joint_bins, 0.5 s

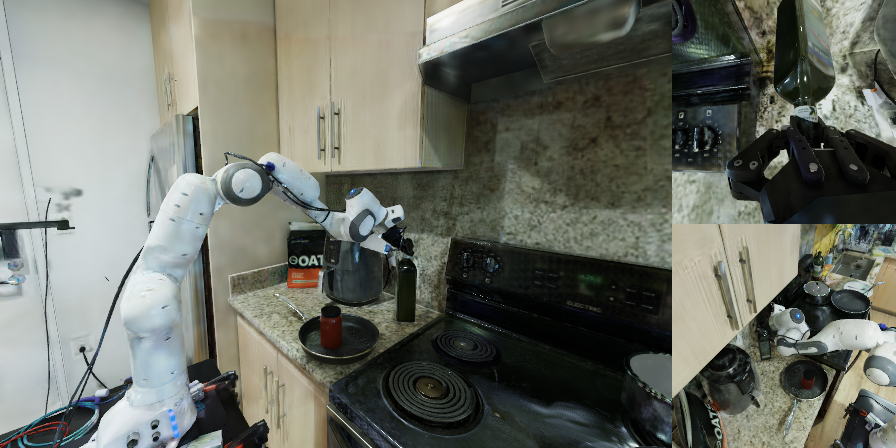R joints -6 24 -1 -99 -5 171 5, 820 -95 273, 72 -11 -69, 15 99 0, 30. Camera -36 -738 541, 61 78 -15, 79 -62 -1

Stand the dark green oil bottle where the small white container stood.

127 128 129 128 127 128 129 0
